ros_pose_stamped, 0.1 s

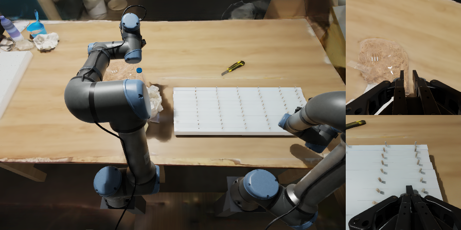R 456 -664 56, 71 1 -70, 1 -100 0, 0. L 712 275 247, 45 16 -88, 38 -93 2, 20. Camera -191 29 1043, 52 2 -86, 2 -100 -1
right_pose: {position: {x: 0.4559, y: -0.6644, z: 0.0561}, orientation: {x: -0.923, y: -0.006, z: -0.384, w: 0.001}}
right_gripper: {position: 0.0000}
left_pose: {position: {x: 0.7121, y: 0.2753, z: 0.2471}, orientation: {x: -0.951, y: -0.189, z: -0.241, w: 0.035}}
left_gripper: {position: 0.0195}

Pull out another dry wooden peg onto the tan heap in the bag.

right_pose: {position: {x: 0.4559, y: -0.6644, z: 0.0562}, orientation: {x: -0.924, y: -0.005, z: -0.384, w: 0.002}}
left_pose: {position: {x: 0.6961, y: 0.2507, z: 0.2752}, orientation: {x: -0.956, y: -0.181, z: -0.229, w: 0.028}}
left_gripper: {position: 0.0200}
